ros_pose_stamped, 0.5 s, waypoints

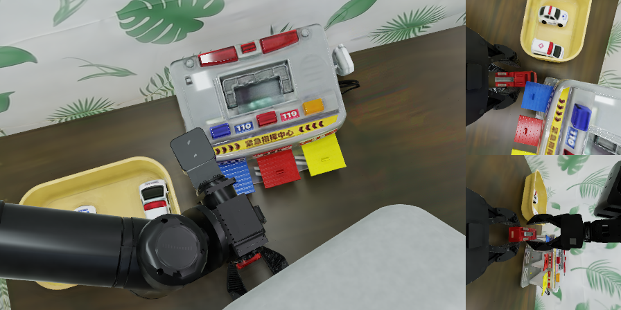R 184 25 52, 94 22 -26, 23 -97 0, 41. L 229 39 58, 3 1 -100, 17 -98 0, 54. Camera 165 51 1013, 18 -6 -98, -29 -96 0
right_pose: {position: {x: 0.1841, y: 0.0246, z: 0.0523}, orientation: {x: -0.788, y: -0.090, z: -0.605, w: 0.070}}
right_gripper: {position: 0.0414}
left_pose: {position: {x: 0.2286, y: 0.0394, z: 0.0579}, orientation: {x: -0.996, y: -0.087, z: -0.017, w: 0.003}}
left_gripper: {position: 0.0542}

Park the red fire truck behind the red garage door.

right_pose: {position: {x: 0.1836, y: 0.0259, z: 0.0533}, orientation: {x: -0.788, y: -0.089, z: -0.605, w: 0.072}}
right_gripper: {position: 0.0304}
left_pose: {position: {x: 0.2292, y: 0.0410, z: 0.0875}, orientation: {x: -0.996, y: -0.088, z: -0.016, w: -0.001}}
left_gripper: {position: 0.0560}
